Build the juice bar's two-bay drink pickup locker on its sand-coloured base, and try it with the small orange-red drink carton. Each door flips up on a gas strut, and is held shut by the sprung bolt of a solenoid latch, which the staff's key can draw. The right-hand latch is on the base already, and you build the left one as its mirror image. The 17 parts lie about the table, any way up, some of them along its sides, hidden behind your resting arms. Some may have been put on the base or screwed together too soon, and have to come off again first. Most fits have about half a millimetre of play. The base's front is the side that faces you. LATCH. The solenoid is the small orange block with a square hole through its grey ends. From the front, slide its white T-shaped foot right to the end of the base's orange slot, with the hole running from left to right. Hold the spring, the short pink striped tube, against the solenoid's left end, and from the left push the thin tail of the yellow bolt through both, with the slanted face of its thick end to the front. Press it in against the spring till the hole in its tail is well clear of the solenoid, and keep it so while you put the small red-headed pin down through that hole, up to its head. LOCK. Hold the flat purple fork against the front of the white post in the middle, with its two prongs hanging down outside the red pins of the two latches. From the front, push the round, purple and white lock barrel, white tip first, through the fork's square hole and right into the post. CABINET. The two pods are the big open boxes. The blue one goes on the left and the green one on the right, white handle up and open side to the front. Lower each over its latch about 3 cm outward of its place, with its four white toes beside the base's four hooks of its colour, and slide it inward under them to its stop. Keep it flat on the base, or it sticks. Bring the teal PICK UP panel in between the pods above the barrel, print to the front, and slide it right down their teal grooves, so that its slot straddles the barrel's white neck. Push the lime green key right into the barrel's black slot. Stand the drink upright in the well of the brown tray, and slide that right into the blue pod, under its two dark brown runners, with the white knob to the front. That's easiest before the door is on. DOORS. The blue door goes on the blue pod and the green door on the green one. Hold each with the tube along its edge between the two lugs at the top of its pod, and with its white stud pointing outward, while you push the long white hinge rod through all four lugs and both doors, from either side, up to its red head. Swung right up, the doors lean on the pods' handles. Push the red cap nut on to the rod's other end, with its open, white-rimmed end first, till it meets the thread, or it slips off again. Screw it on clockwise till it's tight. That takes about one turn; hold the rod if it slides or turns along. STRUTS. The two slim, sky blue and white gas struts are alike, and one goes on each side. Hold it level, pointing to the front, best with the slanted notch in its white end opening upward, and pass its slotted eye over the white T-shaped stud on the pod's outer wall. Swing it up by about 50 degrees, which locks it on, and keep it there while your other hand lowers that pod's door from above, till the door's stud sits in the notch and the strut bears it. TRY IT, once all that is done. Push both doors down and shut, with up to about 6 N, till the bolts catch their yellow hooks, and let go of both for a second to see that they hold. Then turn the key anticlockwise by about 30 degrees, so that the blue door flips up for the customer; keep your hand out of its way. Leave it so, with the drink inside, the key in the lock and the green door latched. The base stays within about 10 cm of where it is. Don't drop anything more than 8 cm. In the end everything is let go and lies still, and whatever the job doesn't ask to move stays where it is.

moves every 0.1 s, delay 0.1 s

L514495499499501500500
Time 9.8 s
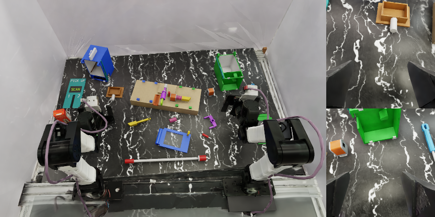C559 R580725393504531595599509493090 L424731385500533595600493503090

L528490497498503501500
L539485497498504501500
L542479498499503501500
L539481498498501500500
L535482500497499500500
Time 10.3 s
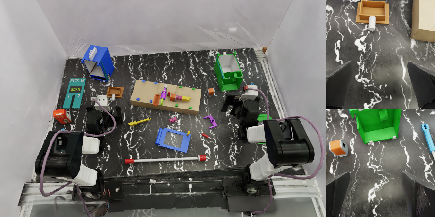C559 R580725393504531595599509493090 L436728383506535593600495495090

L535480501497499500500
L535478501497498500500
L534479500498499500500
L535479499498499499460
L536479499497499500460
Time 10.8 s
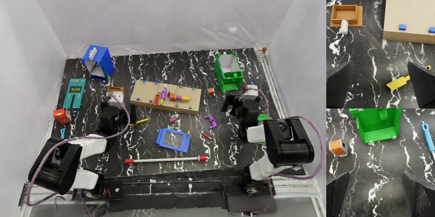C559 R580725393504531595599509493090 L453723382511540591599497489084

L536478500498498499460
L538475501498499499475
L537476499498499499480
L535480499497499500491
L537482498497499501500
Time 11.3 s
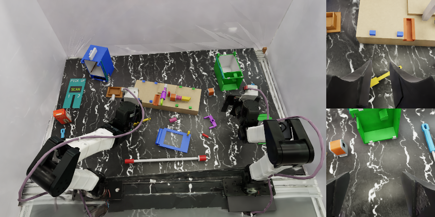C559 R580725393504531595599509493090 L469717381515542589599498485027

L537484498496499501500
L529486498497498501500
L527485499498498500500
L524486499498498500500
L525486499498499500500
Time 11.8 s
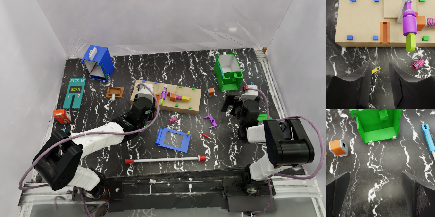C559 R580725393504531595599509493090 L482712379517546587598499482027

L519487500
L516488500
L513489500499498500500
L515489501
L515488501
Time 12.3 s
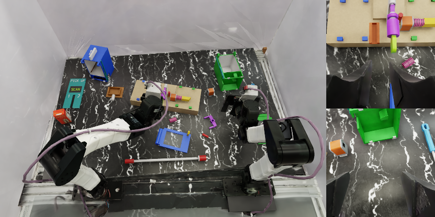C559 R580725393504531595599509493090 L489710379517549586598500480027

L513488501501499499500
L512489501
L512489502
L512488502501499498500
L510488502
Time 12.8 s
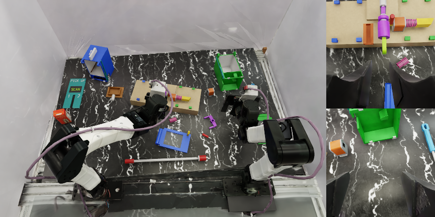C559 R580725393504531595599509493090 L493709378518550585598501479027

L507489502
L506490502
L506491502
L506490503501498498500
L506490503501498498500
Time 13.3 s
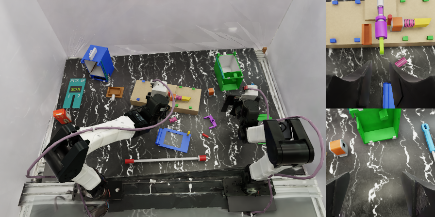C559 R580725393504531595599509493090 L493709378518550585598501479027

L505491503501498498500
L502495501
hold
hold
hold
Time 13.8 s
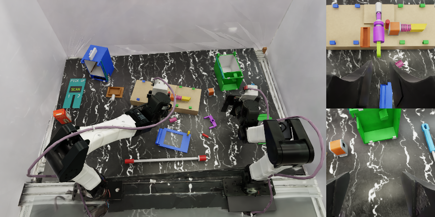C559 R580725393504531595599509493090 L495706379517549585598500481027

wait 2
L501505507
L501509513499501500500
L501512517
L502509517
L503503516500502498500
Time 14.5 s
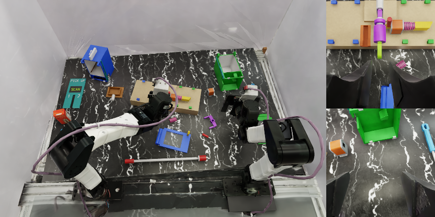C559 R580725393504531595599509493090 L494711381515552584598501482027

L506500513501503498500
L507499512501503498500
L505501511501503498500
L504502511501503498500
L504502512501503498500
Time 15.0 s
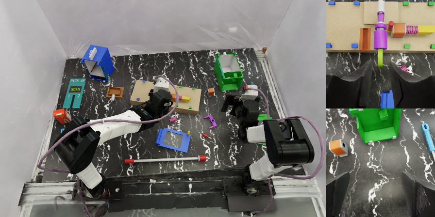C559 R580725393504531595599509493090 L495713384515553584598500482027

L504500510502503498500
L504498508502503499500
L504496505502503499500
L503495505502503499500
L503496504502503499500
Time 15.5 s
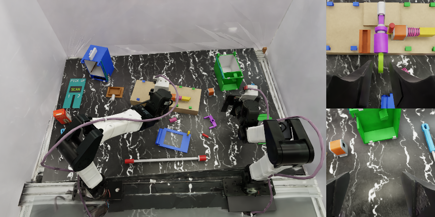C559 R580725393504531595599509493090 L495714386515553584598500482027

L503496504502503499500
L502497504
L501498502501501499473
L500500501500501499473
L500501500499500500484
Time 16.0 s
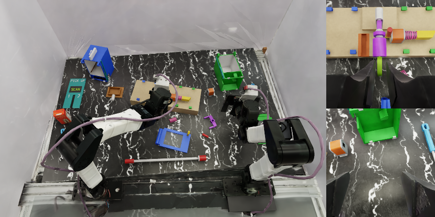C559 R580725393504531595599509493090 L496713387517551584598500480011

L500501499499500500495
L500501499500500500495
L500501499500500500494
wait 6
L500501496
L500501493
L499501491
L498501489
L497501486
L497500485
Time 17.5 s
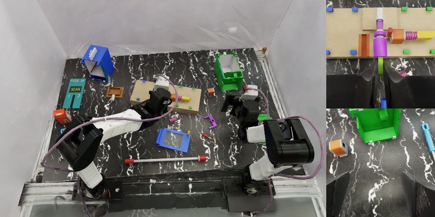C559 R580725393504531595599509493090 L496713387517550585598500480006

L497501485
L497501485
L497501485
L497500485
L497500485
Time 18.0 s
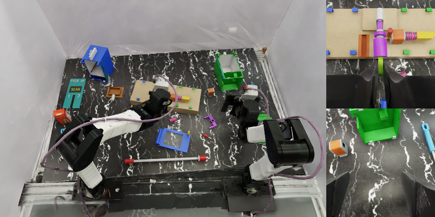C559 R580725393504531595599509493090 L496713387518549585598499480006

L497501486497501501494
L497501488497501501494
L498500493
hold
L500501503
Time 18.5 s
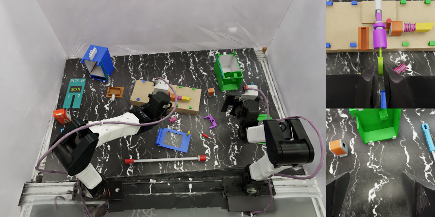C559 R580725393504531595599509493090 L495713382518551584598500479006

L500500504
L500500504
L500500504
L500500503
L501500502
L501500502
L501500502
L502500502
L500500495
L499500489
L489502488501498500494
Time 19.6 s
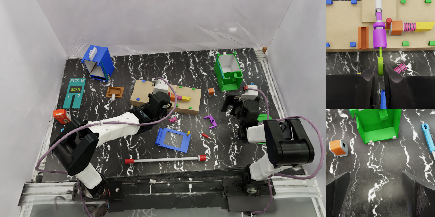C559 R580725393504531595599509493090 L495713382518552584598499480006

L478503488500496501494
L467505490501494501494
L460504496501492501494
L453504501502490501494
L450502505503489500494
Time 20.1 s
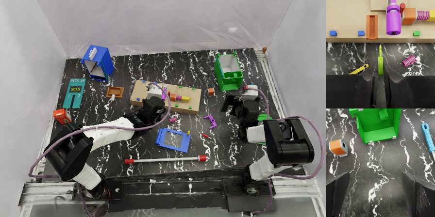C559 R580725393504531595599509493090 L487717379514553583599500483006

L453502505503490500494
L454502504503490500494
L455502504503491500494
L456502504503492501494
L455503504503492501494
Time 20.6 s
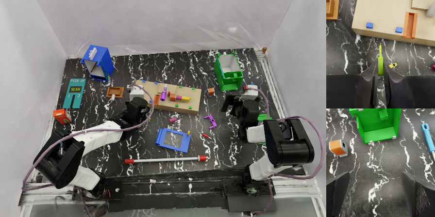C559 R580725393504531595599509493090 L468720380502553585600499498006

L455503504503493502494
L456503504503493502494
L456503503503493502494
L456503504504493502494
L456503503503494502494
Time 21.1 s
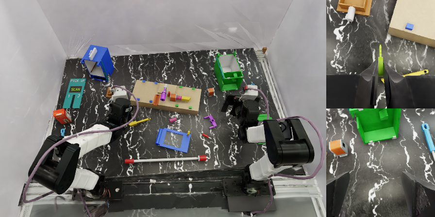C559 R580725393504531595599509493090 L450723381491553584599499511006

L456503504503494502494
L457502504503494503494
L458502504504494503494
L458503504503495503494
L457505504503494503494
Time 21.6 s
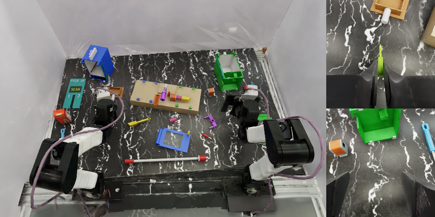C559 R580725393504531595599509493090 L430727382480552583597498525006

L457506505502495503494
L458511504501495503494
L462512503500496503494
L467511503501497503494
L476507502501498503494
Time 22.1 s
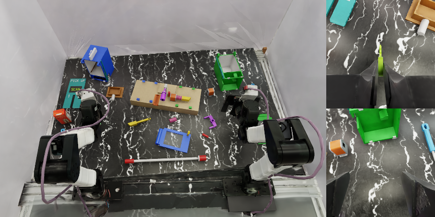C559 R580725393504531595599509493090 L414730383471551581594498535006

L486510502501500503494
L493512501501501503494
L497515500501501503494
L497514499500501503494
L496509501501501503494
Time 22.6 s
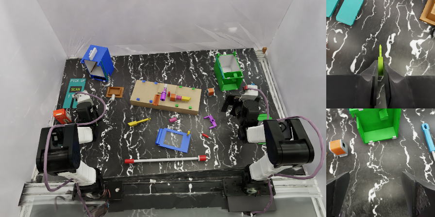C559 R580725393504531595599509493090 L410735384469551580593498537006

L496505502502501503494
L496505500502500503494
L497506499
L498507499
L497507499
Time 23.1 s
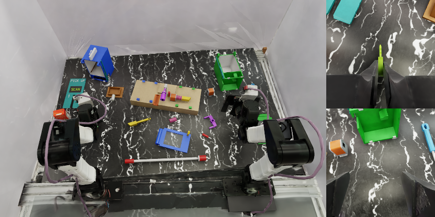C559 R580725393504531595599509493090 L409738384469550581593498537006

L498505498
L497503498
L498503496
L498503496498500503494
L498503496498500503494
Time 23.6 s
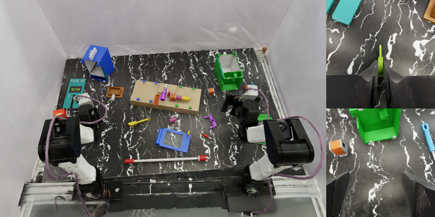C559 R580725393504531595599509493090 L409738385469549582593498537006

L498503496498500503494
L498503496
L498503496
L498503497
L498503497
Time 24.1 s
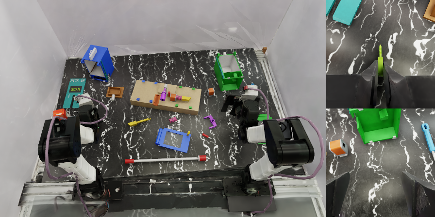C559 R580725393504531595599509493090 L409738385469548582593499536006

L498503497
L498503497
L499503497
L499503498
L500503498
L499503498
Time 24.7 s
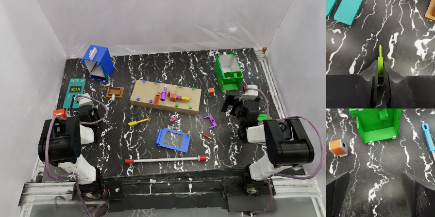C559 R580725393504531595599509493090 L409738384468548582593500536006

L500503498
L500503498
L501502498
L501503498
L500502498
L500502498
L500502498
L501502499
L500502498499500499529
L500502499499500499529
L500502499499500499526
L502497504
